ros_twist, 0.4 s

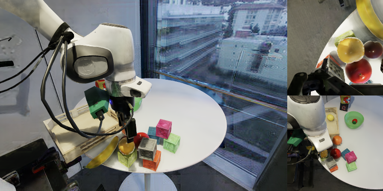R 406 -158 143, 0 -1 -100, 32 95 -1, 88. Camera 182 -487 510, 60 63 -48, 72 -69 -1

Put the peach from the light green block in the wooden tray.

twist: {linear: {x: 0.000, y: 0.000, z: -0.001}, angular: {x: 0.00, y: 0.00, z: 0.00}}
gripper: {position: 0.088}
